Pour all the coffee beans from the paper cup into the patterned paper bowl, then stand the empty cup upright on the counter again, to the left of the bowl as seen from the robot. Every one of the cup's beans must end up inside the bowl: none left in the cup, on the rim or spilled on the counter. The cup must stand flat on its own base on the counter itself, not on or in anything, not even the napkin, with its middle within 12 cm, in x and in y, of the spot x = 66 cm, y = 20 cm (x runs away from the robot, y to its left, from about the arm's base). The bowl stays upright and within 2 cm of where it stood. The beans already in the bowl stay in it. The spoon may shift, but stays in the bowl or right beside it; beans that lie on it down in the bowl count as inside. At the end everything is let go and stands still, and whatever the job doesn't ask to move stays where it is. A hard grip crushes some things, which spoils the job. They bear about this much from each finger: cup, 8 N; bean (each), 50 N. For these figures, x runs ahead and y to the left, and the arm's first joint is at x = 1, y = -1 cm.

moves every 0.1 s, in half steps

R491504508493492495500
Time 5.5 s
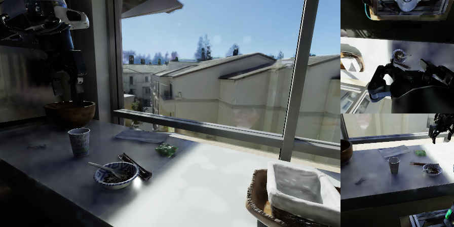C512 R432520373515599500412513545088e374444263

R480508517488482492500
R465516530478470487500
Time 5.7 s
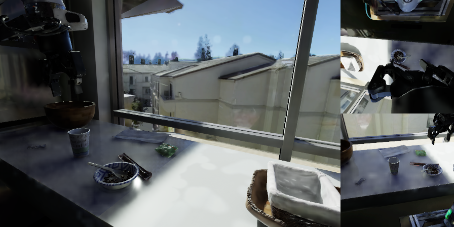C512 R431521373515599499411514543088e375444263

R456518541471462482500
R451522553466456479500
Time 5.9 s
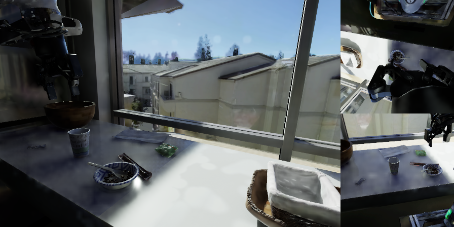C512 R426523376520598494408521533088e377441267

R446524563466456479500
R446528569463454479500
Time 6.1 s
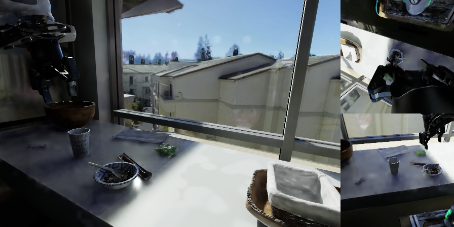C512 R422525380527596489406529520088e379437272

R444530573464454481500
R445532574464456481500
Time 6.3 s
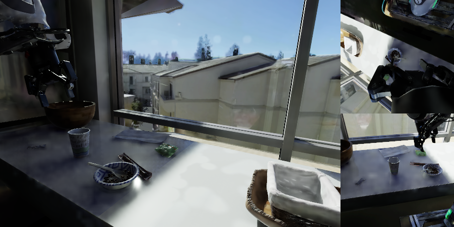C512 R417528384533593484407535507088e381434279

R445532574464456481500
R447534576463456482500
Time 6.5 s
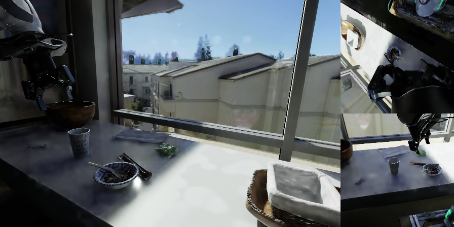C512 R413531389540590482408539493088e383431288

R447534573462458480500
R448536574462458480500
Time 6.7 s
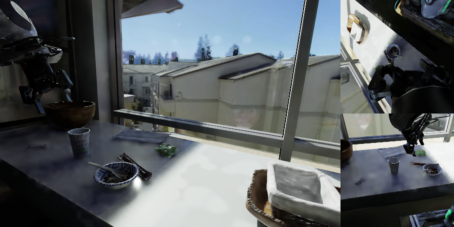C512 R409534393547586479412543479088e385429297

R448538574464460481500
R450542576464462481500
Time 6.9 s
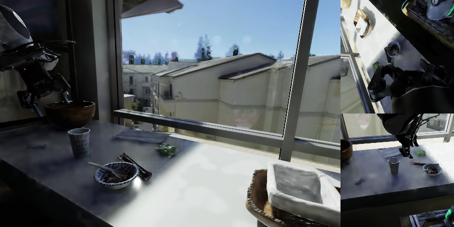C512 R406537397554581477418545465088e388428307

R450544576466462479500
R451546578466462479500
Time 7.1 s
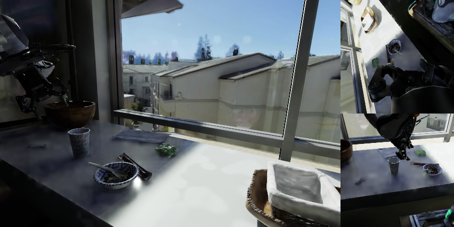C512 R402540402560576477425545453088e391428318

R449548579467462481500
R451550578467462481500
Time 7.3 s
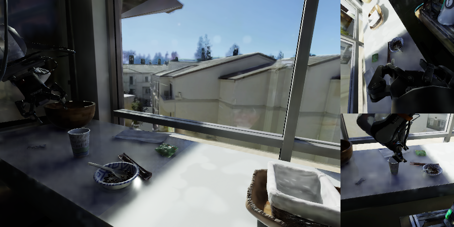C512 R399543406567571478433545441088e394430329

R452552579467464481500
R455554576469464479500
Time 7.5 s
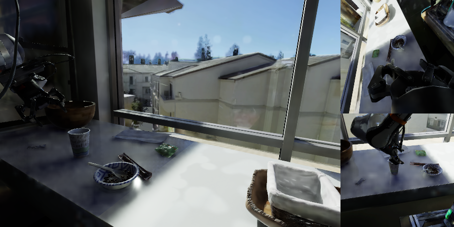C512 R396547411572566480442543431088e396434339

R457554578469462479500
R458556577467460481500
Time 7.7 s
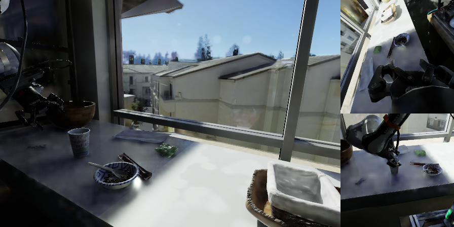C512 R393552416577561483451540423088e396439349

R461554577466460479500
R466554577466460479500
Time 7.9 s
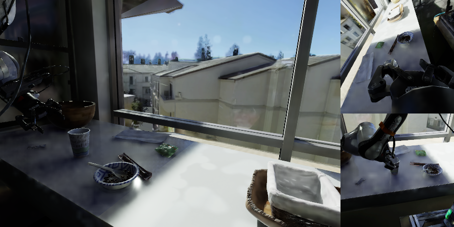C512 R390556420582556487462536415088e396445357

R469554577465460478500
R474554573465460478500
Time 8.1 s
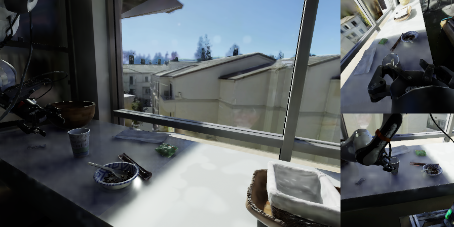C512 R388560425585551492473530409088e393450364

R479548567467462478500
R485532553476472484500
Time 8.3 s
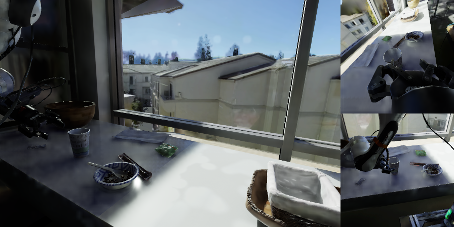C512 R386565429588547496483524404088e391456368

R490524546478474484500
R493514543478474484500
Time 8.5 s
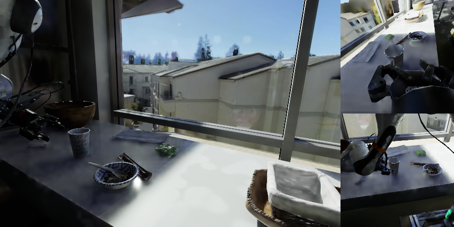C512 R385568431589545500490519402088e390459371

R494510542480474483500
R495504531485480486500
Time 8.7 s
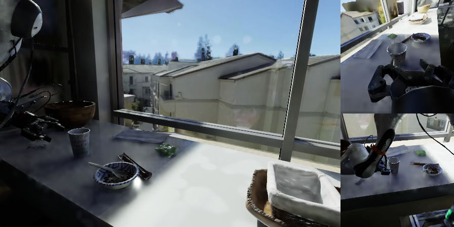C512 R384570433591542503497515401088e388461372

R497502527487482488500
R498500525487480488500
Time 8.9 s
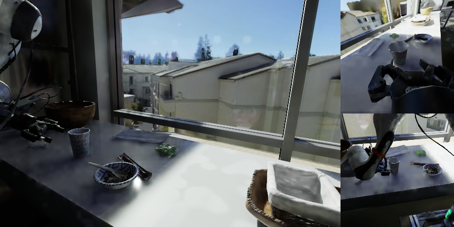C512 R384571434591541506501511401088e387462373

R500500527485478486500
R498500525485478486500
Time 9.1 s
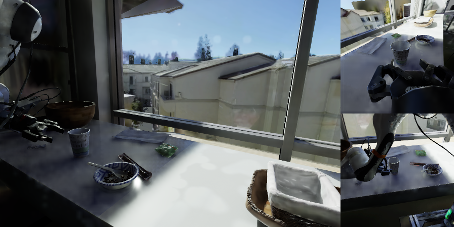C512 R383571436592539509506508401088e387463374

R498502523485480486500
R498502523485480486500
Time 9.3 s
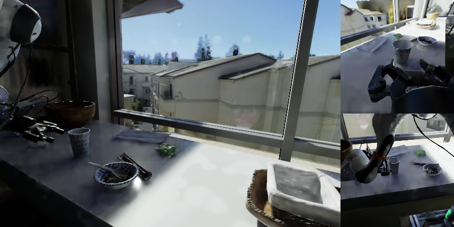C512 R383572436592538511510505401088e386464374

R500498518489484488500
R503494516495490491500
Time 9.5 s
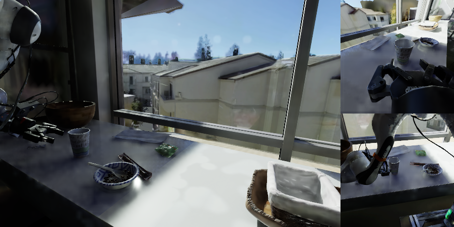C512 R383573437592537514514501401088e385465375

R505490512496494493500
R505486512498496494500
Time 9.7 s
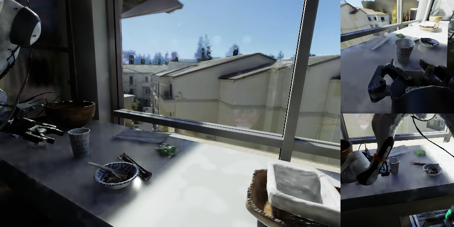C512 R383574438592536514515500401088e385465375

R504486510499496493500
R504486510500496494500
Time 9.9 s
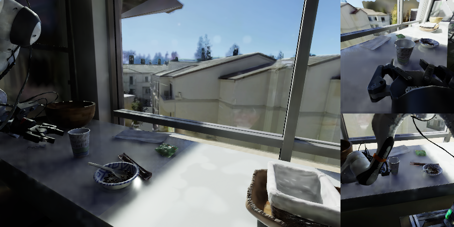C512 R383574438592536514515500401088e385465375

R502488509
R501490507
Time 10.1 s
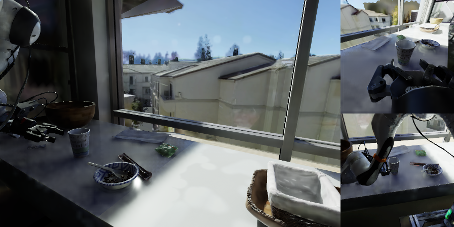C512 R383573438593534515516500401088e385465375

R501492504
R501494502
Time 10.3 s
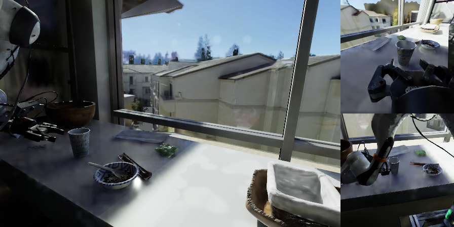C512 R383572439593534516517500401088e385465375

R500496500
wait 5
R518510505
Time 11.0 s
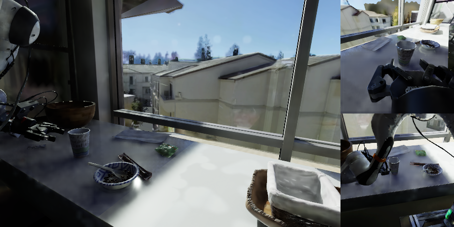C512 R383572439593534516517500401088e385465374

R535524509
R556540512
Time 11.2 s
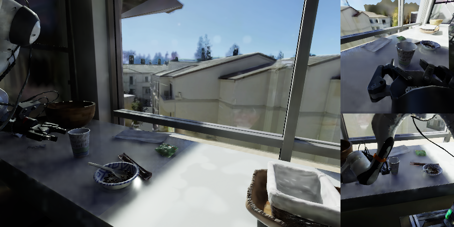C512 R386572440593533515516500401088e385465375

R568558515
R570566510
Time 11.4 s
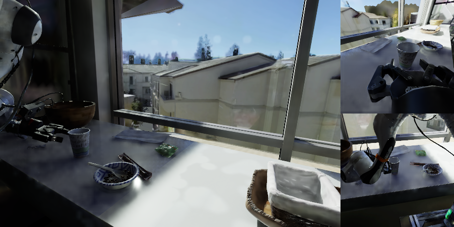C512 R391574441594532515516500401088e386466375

R568566507
R545556500
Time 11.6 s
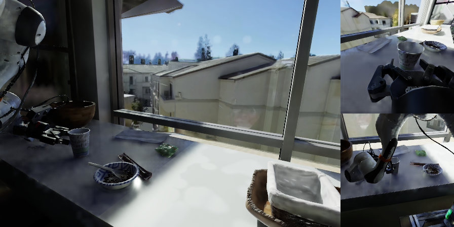C512 R396577442594532515516499401088e388467376

R537546500
R530540501
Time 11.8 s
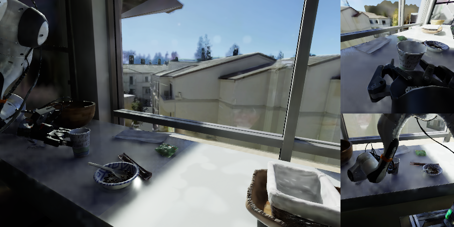C512 R399579443594532515516499401088e389467376

R523534499501500507500
R526530499501500507500
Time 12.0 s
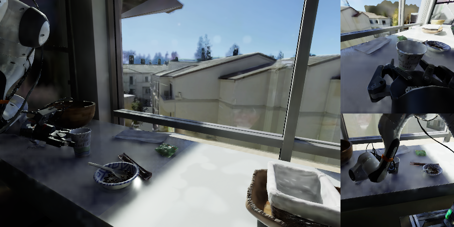C512 R401580443594532515516499401088e390467377

R523526499501500507500
R523524499
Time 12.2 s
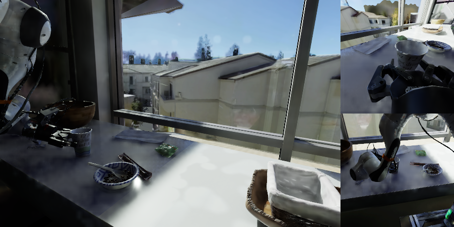C512 R403580444594532515516499401088e391467377

R519522497
R520514493
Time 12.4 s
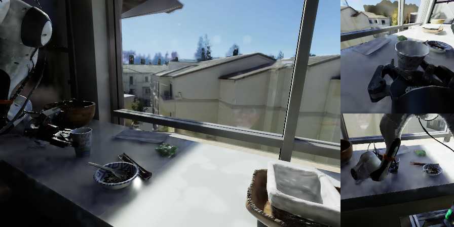C512 R404581444594532514515499401088e392467377

R521508490
R516508491
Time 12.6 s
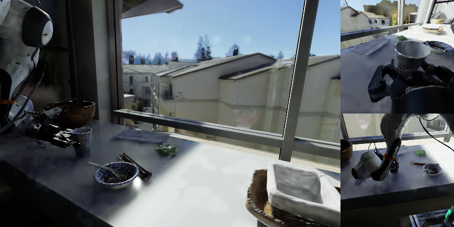C512 R406581444594532514515499401088e392467377

R511508491501496504500
R506508492501496504500
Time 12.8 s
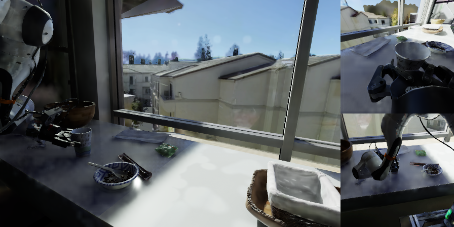C512 R406580444594532514515499401088e393467377

R503510492501496504500
R502512493500498506500
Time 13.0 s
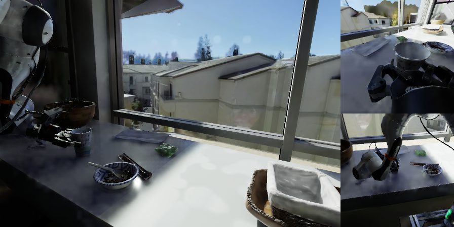C512 R406580444594532514516499401088e393467376

R502510493501498507500
R502508493
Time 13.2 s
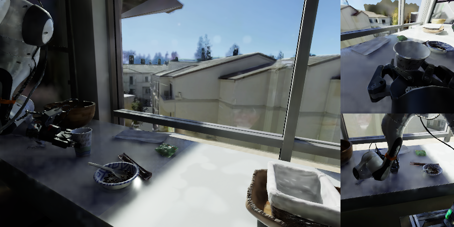C512 R407581443593533515516499401088e393466376

R503504495
R500502497
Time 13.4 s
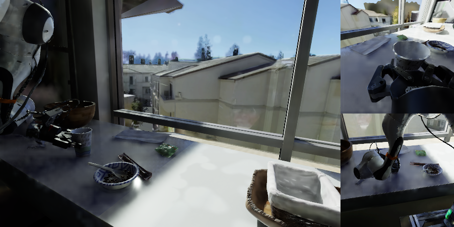C512 R407581443593534515517499401088e394465376

hold
R496502498
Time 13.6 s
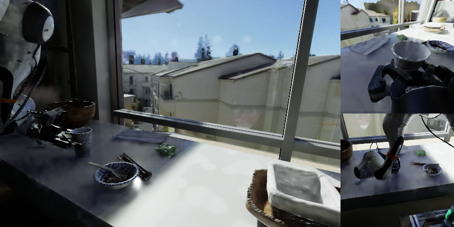C512 R407581443593534515517499401088e394465376

R494502500
R497502500
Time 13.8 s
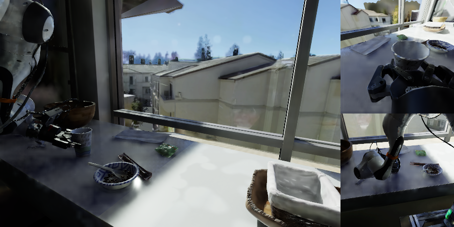C512 R407581443593535516517500401088e394465376

hold
hold
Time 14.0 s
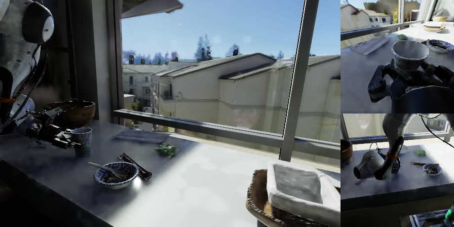C512 R407581443592535516517500401088e394465376

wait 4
R497500503500488497500
R498496504500478497500
